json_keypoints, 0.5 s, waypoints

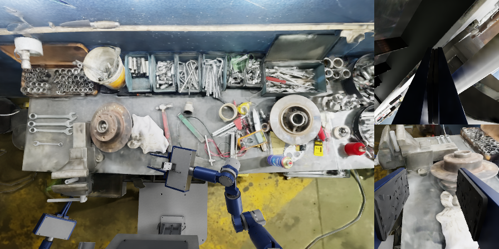R 331 41 261, 15 89 -42, 99 -17 0, 42. L 111 495 27, 90 -26 -36, 44 62 65, 0. Camera 396 -99 1057, 11 0 -99, 2 -100 0
{"right": {"points": [313.0, -66.7, 312.1, 300.7, 45.8, 261.5, 362.0, 35.3, 261.4]}, "left": {"points": [3.1, 526.2, 69.6, 115.1, 500.7, 33.5, 106.3, 488.4, 20.5]}}

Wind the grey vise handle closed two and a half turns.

{"right": {"points": [312.9, -66.6, 312.1, 300.8, 45.9, 261.5, 361.8, 35.4, 261.6]}, "left": {"points": [7.2, 492.4, 174.3, 119.5, 467.2, 138.8, 110.8, 454.8, 125.8]}}
